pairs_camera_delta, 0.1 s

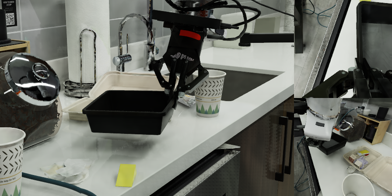R 55 10 1045, -22 96 -17, -96 -18 20, 8. Camera 366, 0 -97 -25

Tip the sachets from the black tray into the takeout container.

position x=-17 y=+22 z=+3 rotation rx=-0.9 ry=-1.7 rz=+2.4 grip=-8
